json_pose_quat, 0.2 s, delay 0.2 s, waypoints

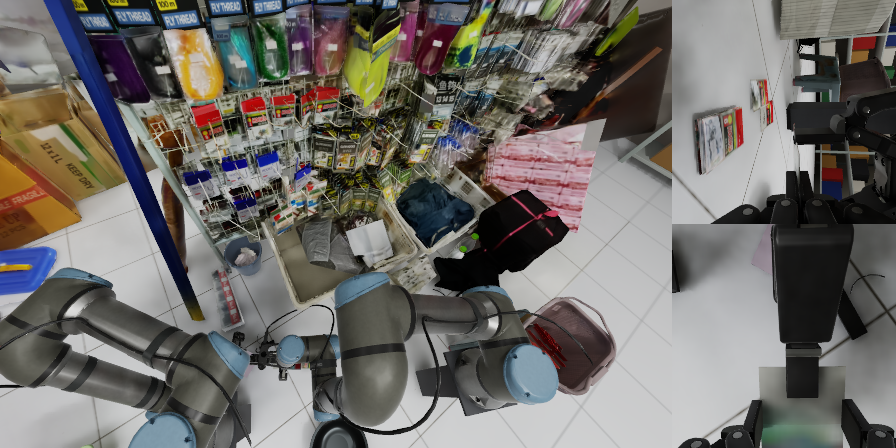R 164 204 115, 2 17 -98, 99 -17 -1, 59. L 169 231 113, -16 -97 -17, -3 -17 99, 3. Camera 49 112 1250, 53 -16 -84, -16 -98 8
{"right": {"position": [0.164, 0.204, 0.115], "rotation": [0.059, -0.763, -0.641, -0.065], "gripper": 0.059}, "left": {"position": [0.169, 0.231, 0.113], "rotation": [0.641, 0.763, -0.065, -0.053], "gripper": 0.003}}

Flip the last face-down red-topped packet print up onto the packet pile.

{"right": {"position": [0.164, 0.203, 0.115], "rotation": [0.059, -0.762, -0.642, -0.065], "gripper": 0.077}, "left": {"position": [0.169, 0.230, 0.114], "rotation": [0.642, 0.762, -0.063, -0.054], "gripper": 0.000}}
